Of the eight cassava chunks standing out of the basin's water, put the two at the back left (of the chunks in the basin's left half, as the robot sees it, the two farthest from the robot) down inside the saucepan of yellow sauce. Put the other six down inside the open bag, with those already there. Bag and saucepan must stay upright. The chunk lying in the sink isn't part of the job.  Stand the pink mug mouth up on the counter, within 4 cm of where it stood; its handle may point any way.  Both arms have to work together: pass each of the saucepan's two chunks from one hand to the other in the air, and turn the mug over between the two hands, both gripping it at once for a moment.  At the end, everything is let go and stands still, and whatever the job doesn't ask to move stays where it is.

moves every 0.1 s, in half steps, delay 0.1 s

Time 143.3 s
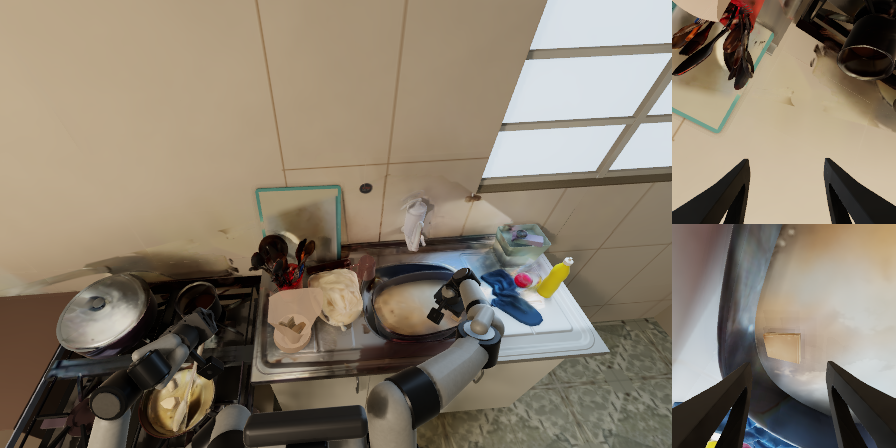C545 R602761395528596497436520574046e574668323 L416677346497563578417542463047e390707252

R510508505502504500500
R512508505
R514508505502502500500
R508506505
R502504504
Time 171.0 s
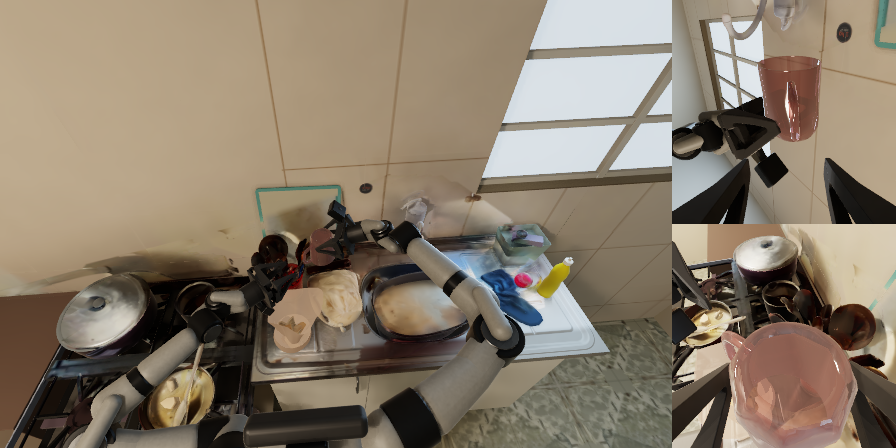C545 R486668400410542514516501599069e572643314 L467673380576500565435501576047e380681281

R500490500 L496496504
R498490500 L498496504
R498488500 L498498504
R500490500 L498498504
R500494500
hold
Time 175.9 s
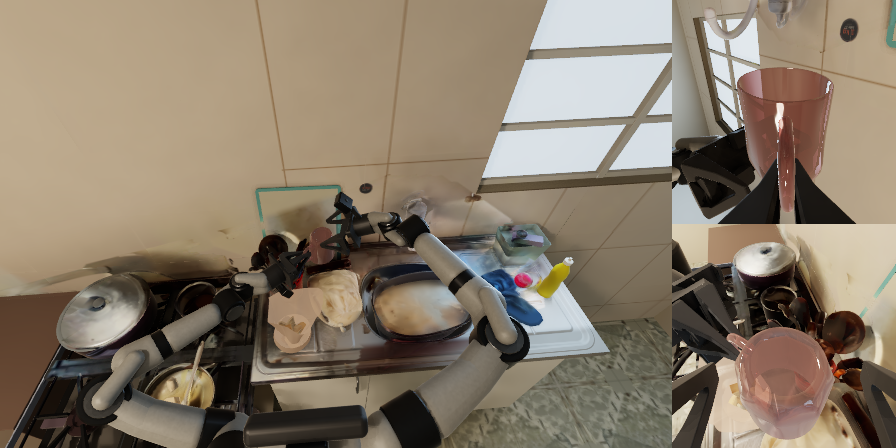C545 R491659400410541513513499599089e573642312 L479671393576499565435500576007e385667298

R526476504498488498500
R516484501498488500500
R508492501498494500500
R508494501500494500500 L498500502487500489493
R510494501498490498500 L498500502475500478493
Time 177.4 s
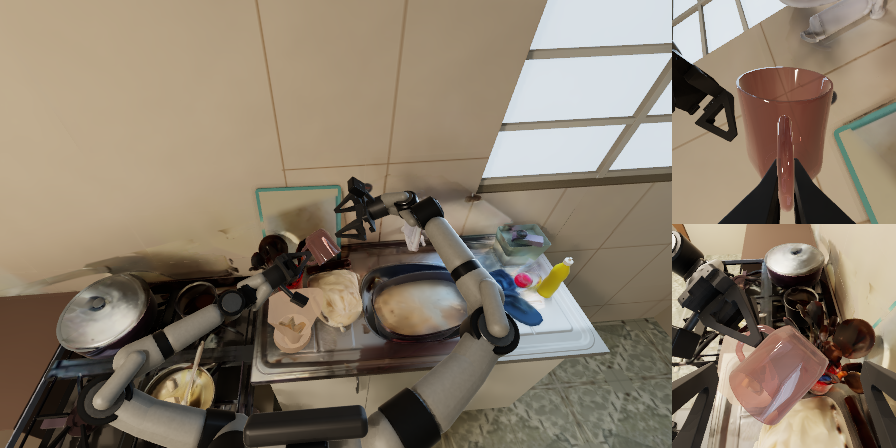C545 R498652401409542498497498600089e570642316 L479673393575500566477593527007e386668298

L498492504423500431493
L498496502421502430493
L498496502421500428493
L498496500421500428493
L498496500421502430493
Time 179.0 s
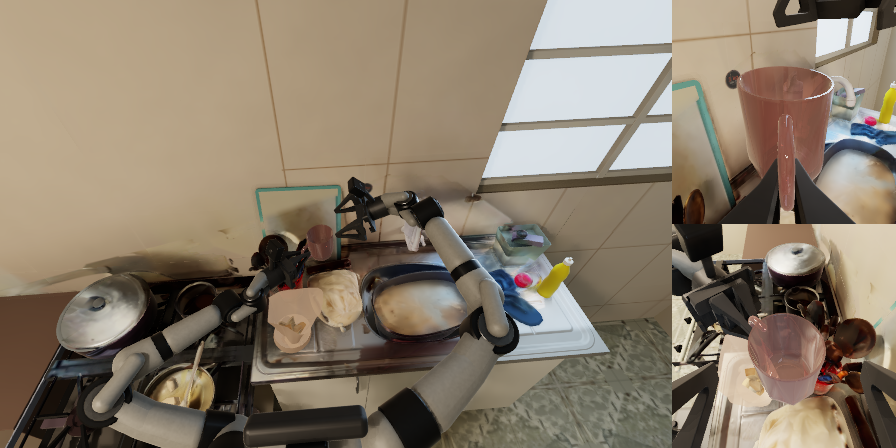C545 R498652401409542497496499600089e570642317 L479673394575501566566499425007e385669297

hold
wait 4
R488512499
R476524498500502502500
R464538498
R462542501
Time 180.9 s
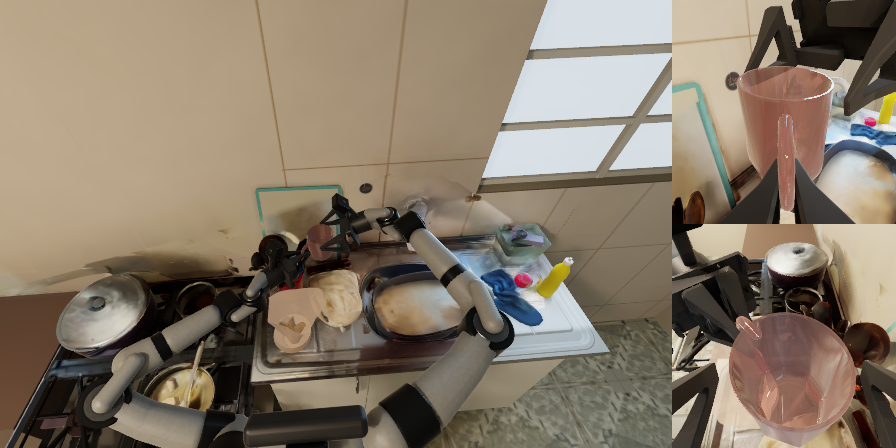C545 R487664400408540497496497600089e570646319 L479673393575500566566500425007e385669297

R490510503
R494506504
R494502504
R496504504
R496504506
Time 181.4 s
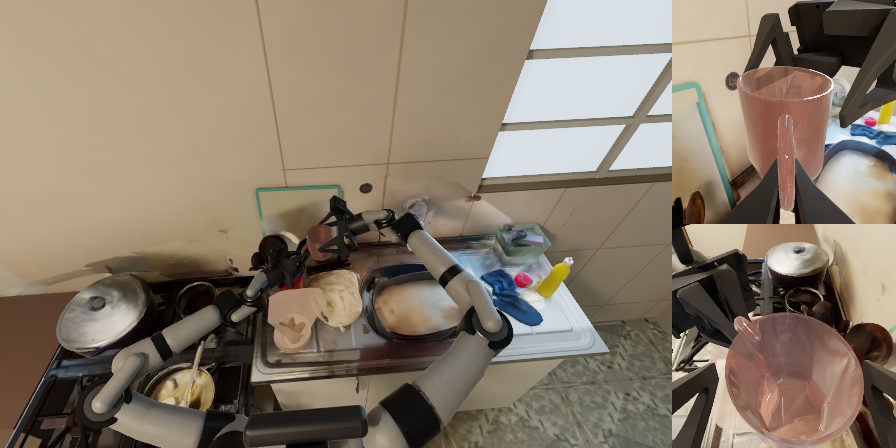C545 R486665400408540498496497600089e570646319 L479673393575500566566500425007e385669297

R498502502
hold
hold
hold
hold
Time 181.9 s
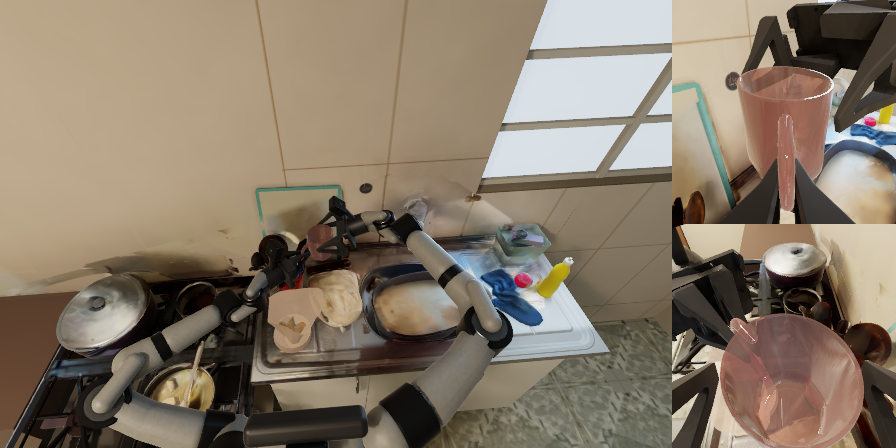C545 R485665400408540498497498600089e570646319 L479673393575500566566500425007e385669297

R500500502500500502460
R500500500500500502460
R502500502500500500460
R500500500500500500460
R500500500500500500460
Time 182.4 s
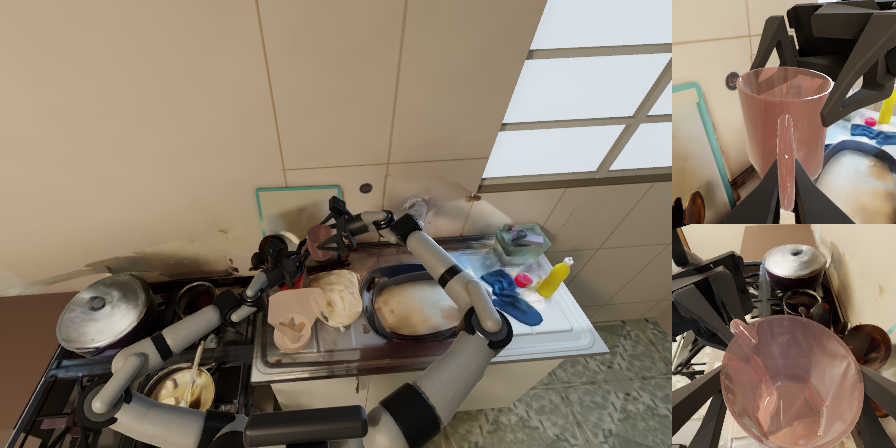C545 R485665400408539498497497600072e570646320 L479673393575500566566500425007e385669297

R502500500500500500460
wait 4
L500502500500500500540
L500500500500500500540
L500504500500500500533
L500506502500500500513
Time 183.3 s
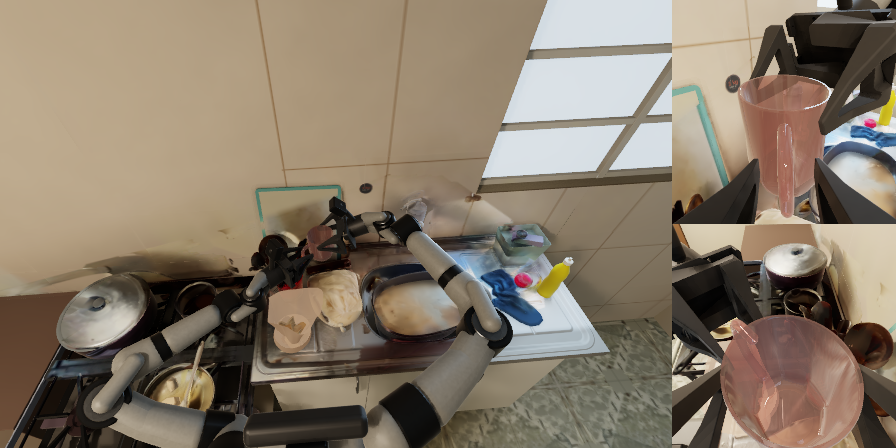C545 R485667400408539498497499600072e570647320 L479672393575499566566500425045e385669297

R498496500 L500506502
L500506502
L500504502
hold
L485502489
L472502476
R513510511500510500490 L452502463
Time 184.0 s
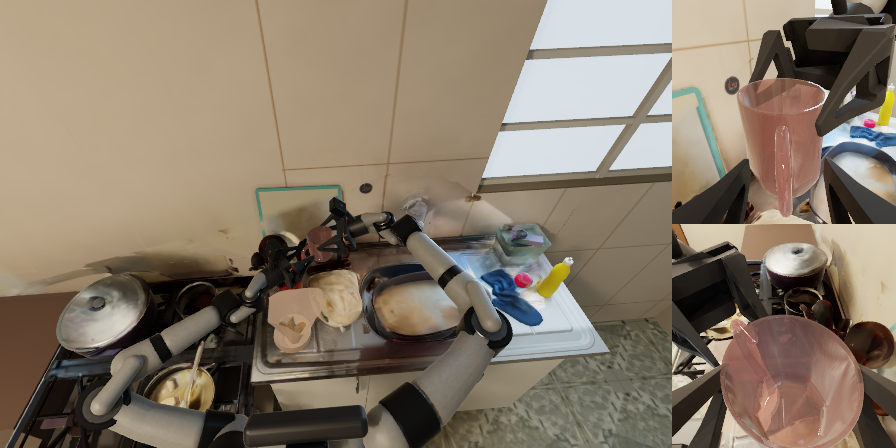C545 R485667400408539498497499600072e570647319 L478672392575499566566501425046e384670295

R527524522500520500490 L445502456
R523522518498516500490 L462498471
R531532522498520500490 L464496471
R538542531498528500490 L460502463
R536536527498524500490 L460500467
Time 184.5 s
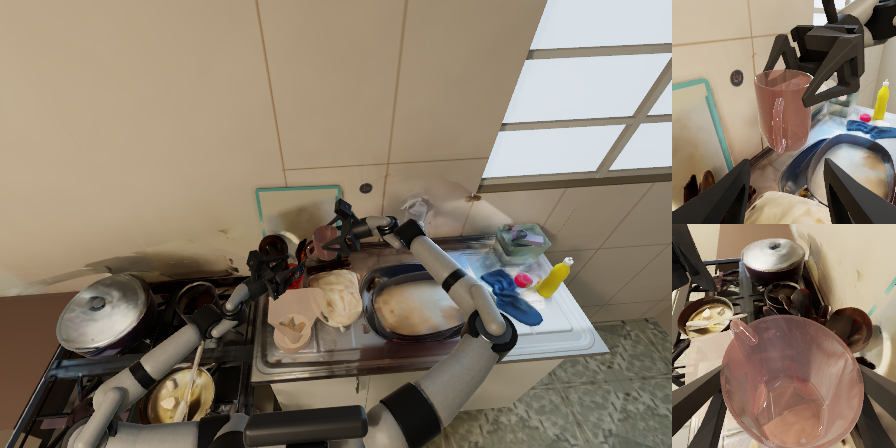C545 R490671405409540511511497599072e572647318 L468672383576499566566501424046e380680282

R540542529496526500490 L458498471
R540544533498530500490 L459502461
R534536526498524500490 L462502467
R534536528500524500490 L477502488
R538544533500528500490 L498504496
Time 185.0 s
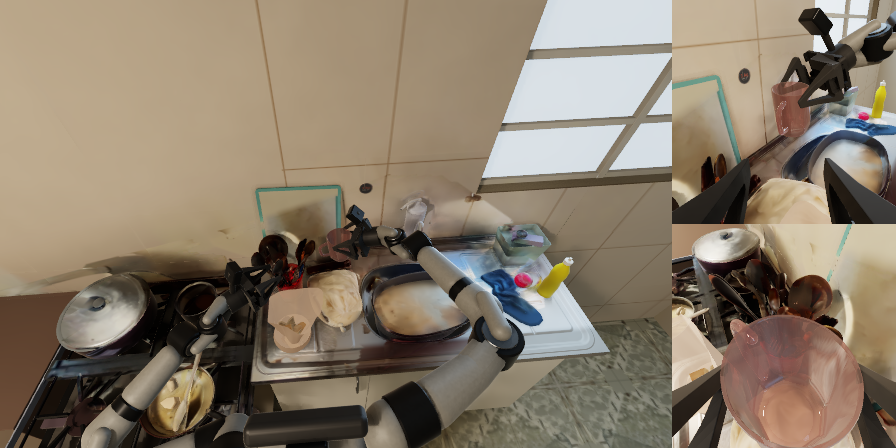C545 R499681412414541530533499595072e575649315 L457671376574498567567500426046e380690269

R534540526498526500490 L504504496
R534546528496524500490 L504504498
R532554534498526500490 L504504498
R532554536498526502490
R530558536498524502490
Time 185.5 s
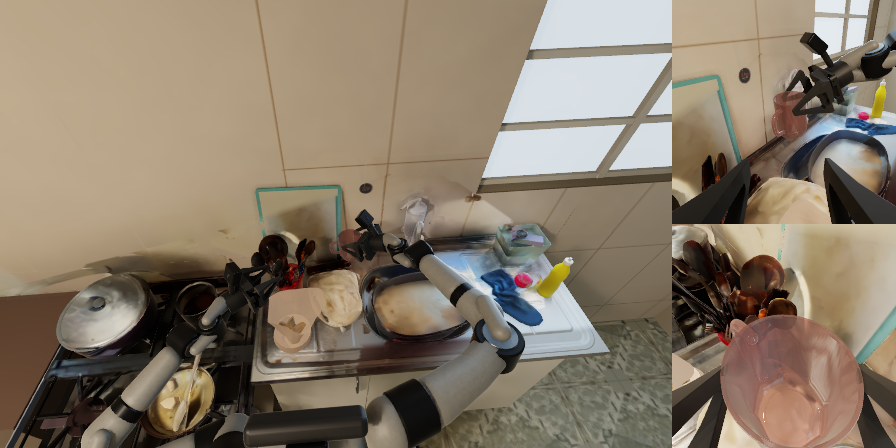C545 R508691421423542549553498585072e576652315 L457672376575498567567500425046e381691268

R526562538498524500490
R525564540498524500490
R514540523500514502490
R510542525500512502490
R514550535500516500490
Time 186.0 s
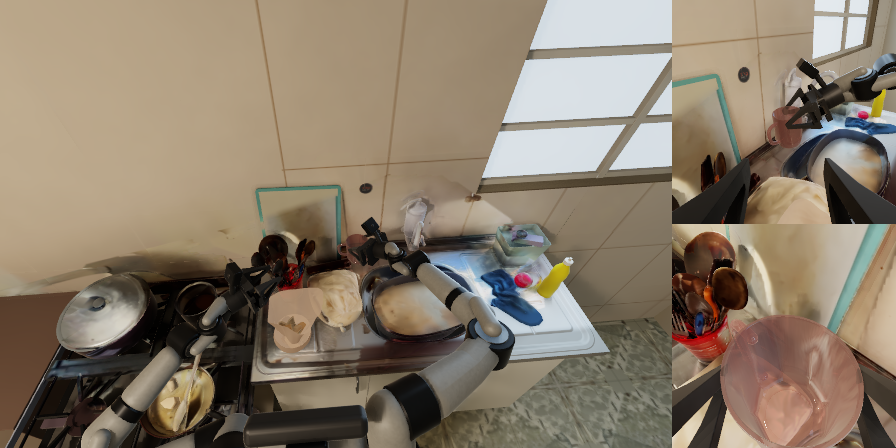C545 R514704428433542560567499575072e575658319 L457672375575498566566500425046e381691269

R517560543500518500490
R506544522498510500490
R506542524500512500490
R512546537502516500490
R513558545502518500490
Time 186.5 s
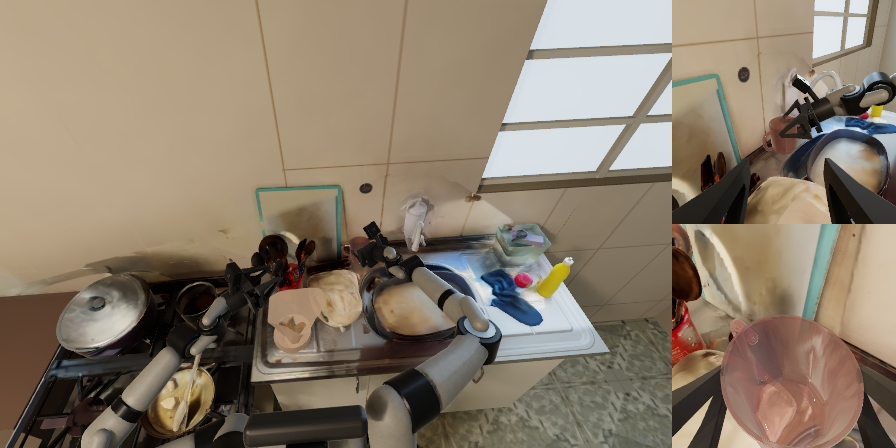C545 R518715436441542568575500566072e573665324 L457672375575498566566500425046e381691269

R506550522498510500490
R505544520
R510544533
R510560537e474556526
R493548514e485542515
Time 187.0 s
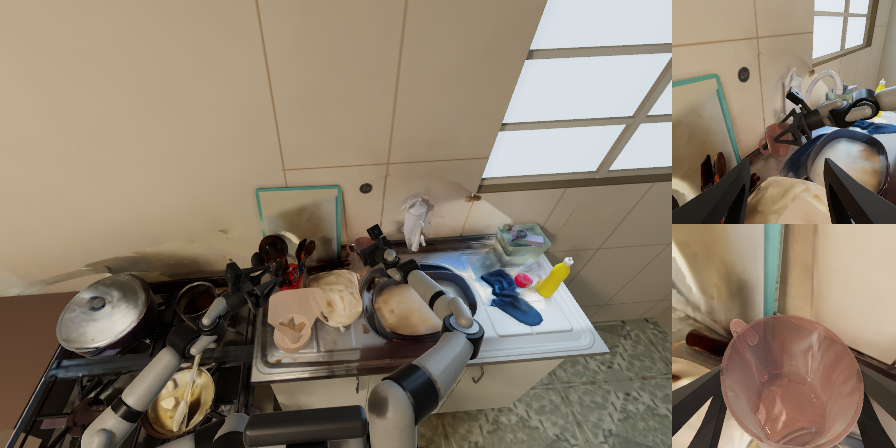C545 R523726445447542574581498559072e568673330 L457672375575498566566500425046e381691269

R487558507496482502490
R495564514498468500490
R501550516500474502490
R492558503498480502490
R480558501500482502490
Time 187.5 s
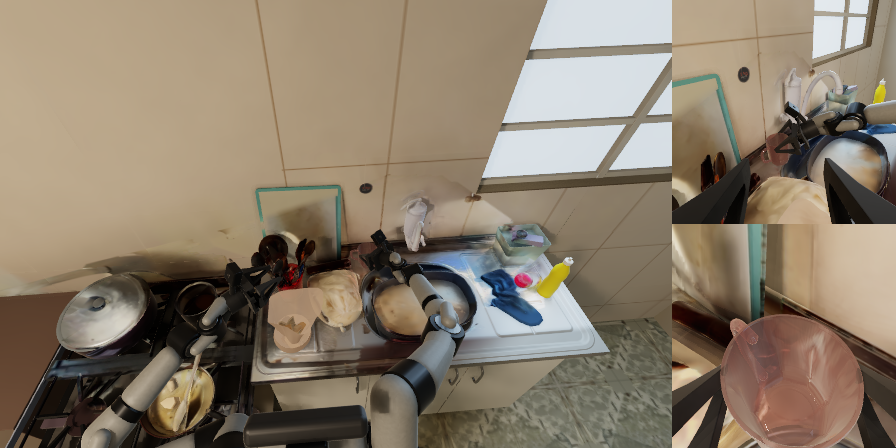C545 R526742450437543565571499570072e560684336 L457672375575498566566500425046e381691269

R480556501498484502490
R482534497498488502490
R480524495498492502490
R484522497
R488528495
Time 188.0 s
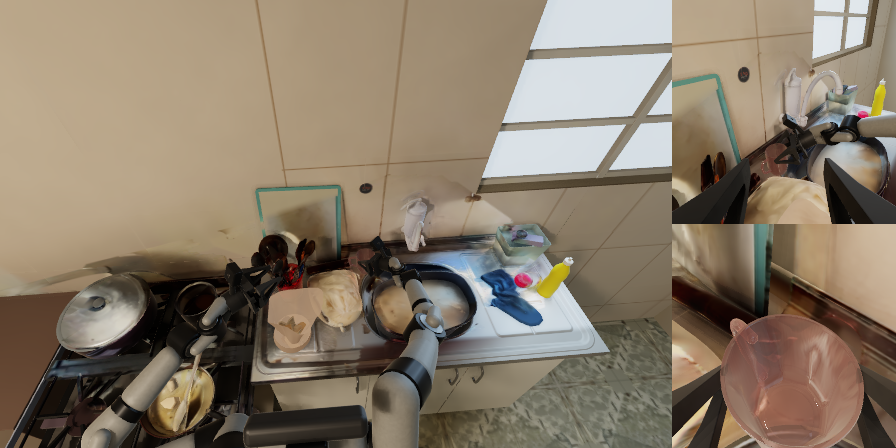C545 R525750451434543561568499574072e552690340 L457672375575498566566500425046e381691269

R488526493
R485524491
R486516493
R488512493
R488510495
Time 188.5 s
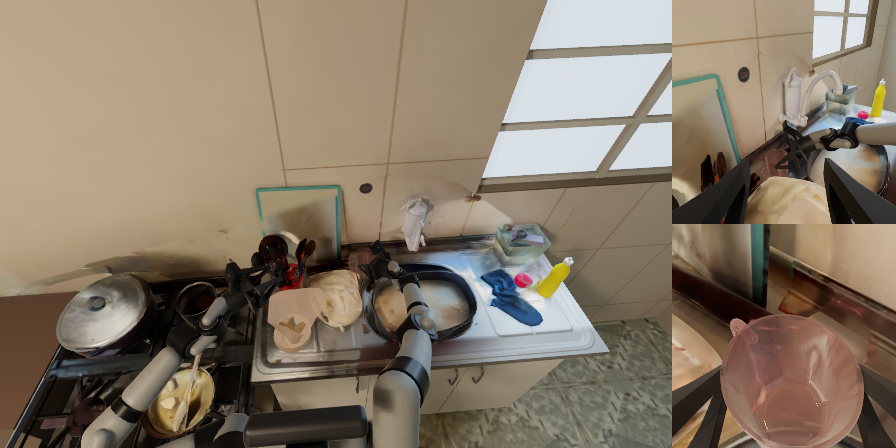C545 R525755450434543561568499574072e548693341 L457672375575498566566500425046e381691269

R488516493
R488514493
R486510493
R489508491
R488504493
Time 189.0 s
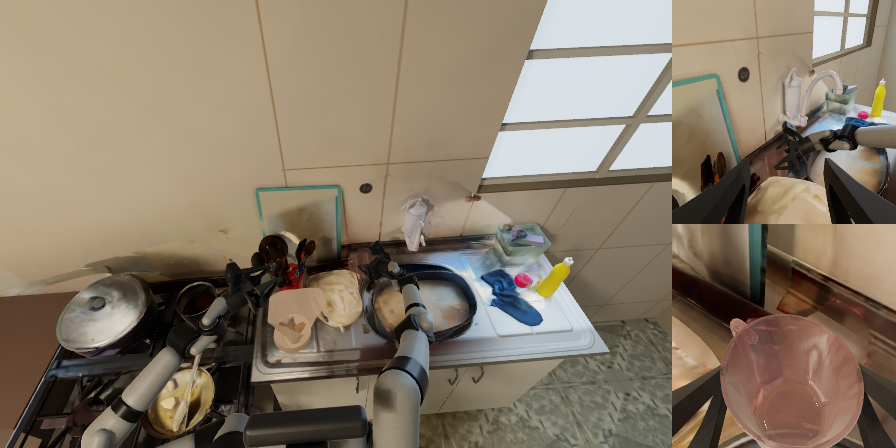C545 R524756451434543561568499574072e547694342 L457672375575498566566500425046e381691269

R490504493
R491506491
R492504493
R496502496
R500504498
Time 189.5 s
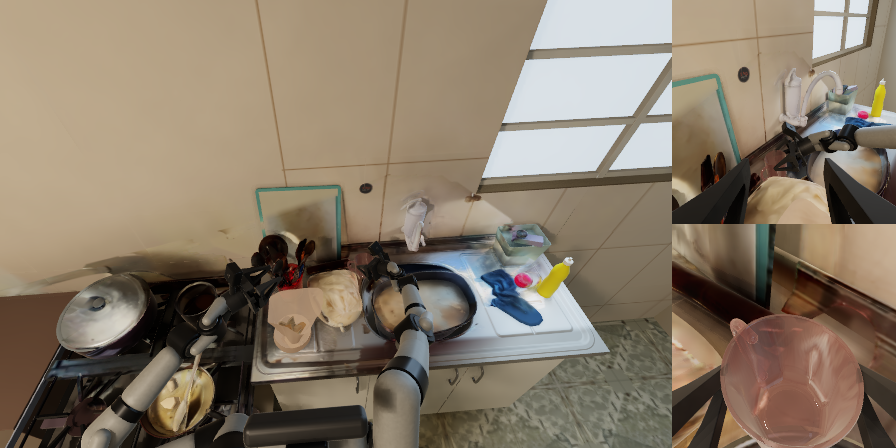C545 R523756450433542560566499575072e547694342 L457672375575498566566500425046e381691269

R500504498
hold
hold
R502502500500502500519
R502502500500502500519
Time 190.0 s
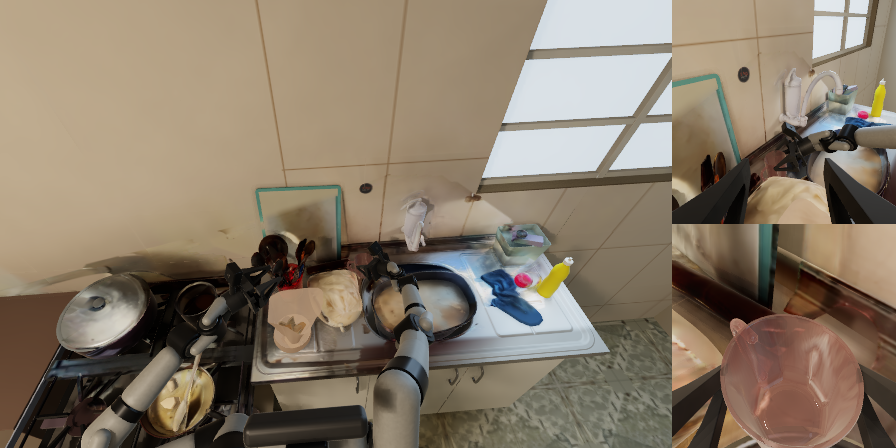C545 R523756450432542560566499575072e547694342 L457672375575498566566500425046e381691269

R504502500500502500518
R504498502
R504498502
hold
hold
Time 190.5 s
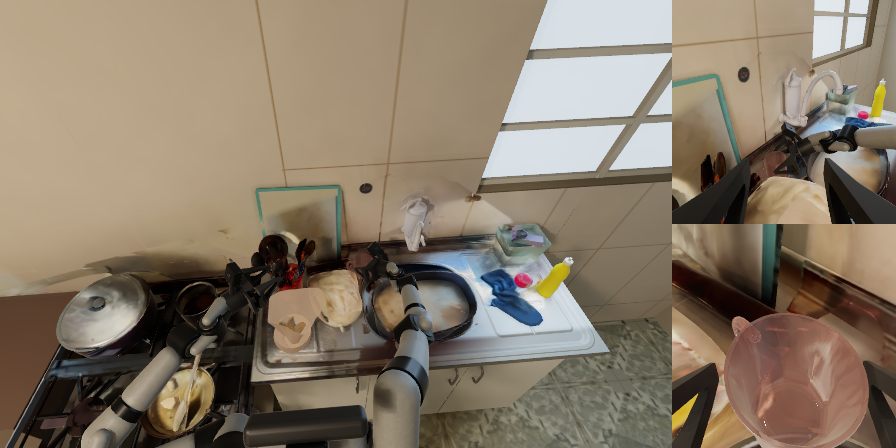C545 R522756450432542559565500576089e547694341 L457672375575498566566500425046e381691269

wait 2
R508496501
R514492499
R531482488
R543466483
R566436472506502498500
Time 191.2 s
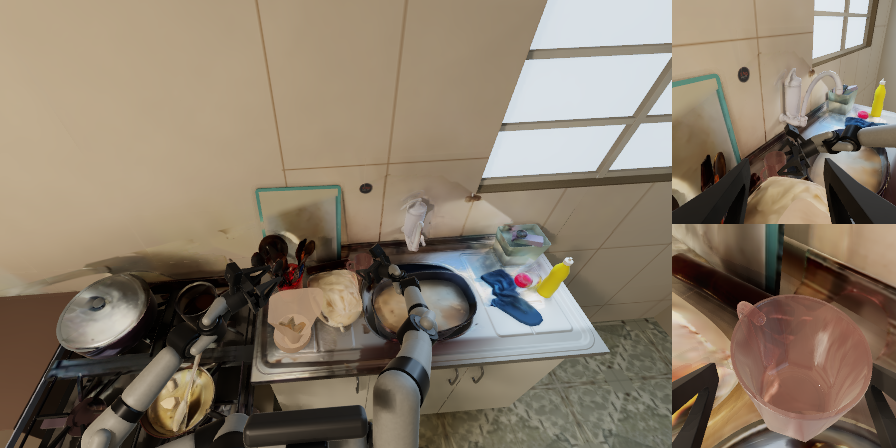C545 R525756446431544557565503576089e553690338 L457672375575498566566500425046e381691269

R581422457506502498500
R594424444
R598426444502504496500
R558450468
R522478494
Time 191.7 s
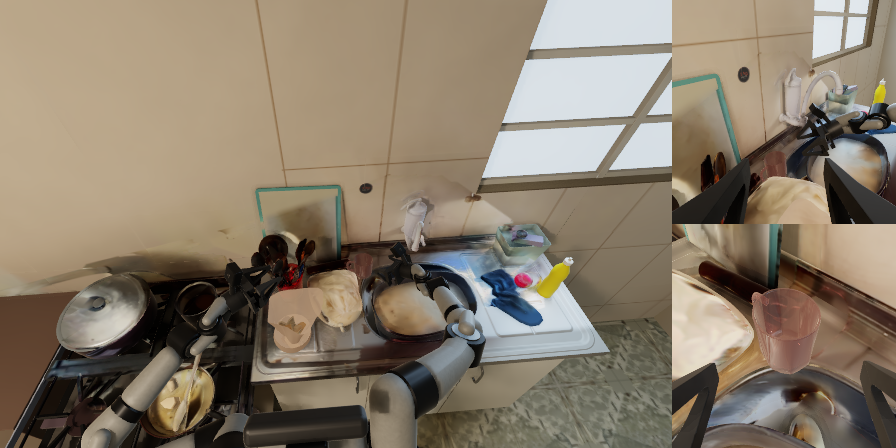C545 R545740435432543560566500575089e571679328 L457672375575498566566500425046e381691269

R492496501
R488498501
R492498501
R494498502
R494498500
R496498500
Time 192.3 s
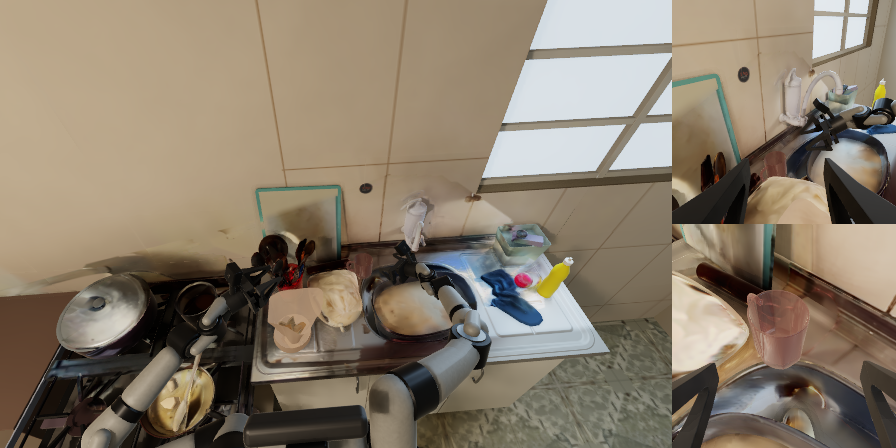C545 R544739435432543560566500575089e573677326 L457672375575498566566500425046e381691269

hold
hold
hold
hold
hold
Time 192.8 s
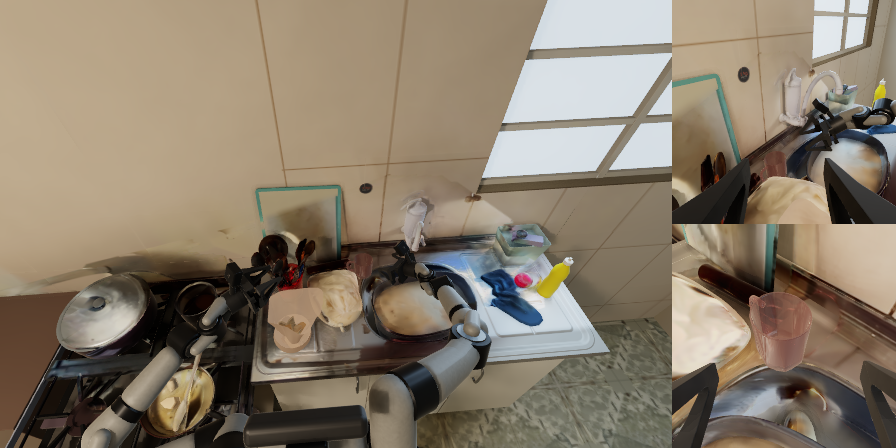C545 R543739435432542560566500575089e573677326 L457672375575498566566500425046e381691269

hold
hold
hold
hold
hold
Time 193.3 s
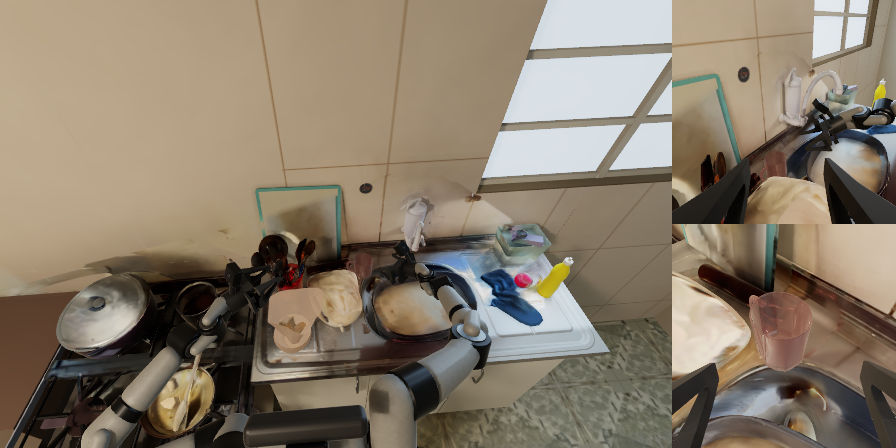C545 R543739435432542560566500575089e573677326 L457672375575498566566500425046e381691269

hold
hold
hold
hold
hold
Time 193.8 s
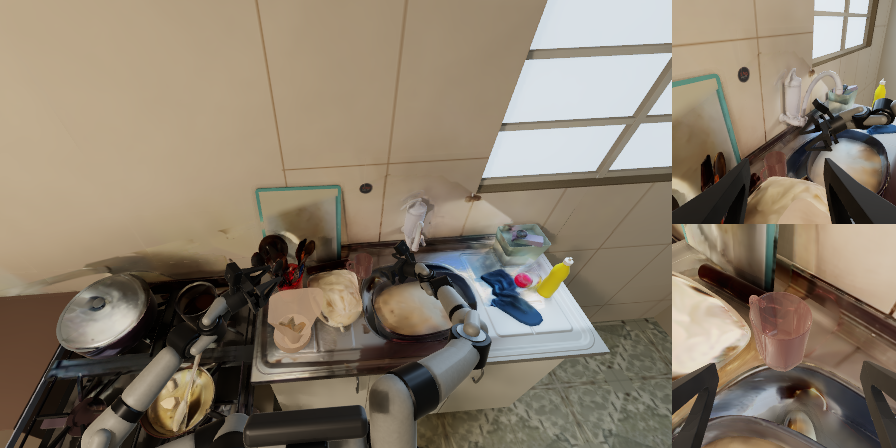C545 R543739435432542560566500575089e573677326 L457672375575498566566500425046e381691269

done
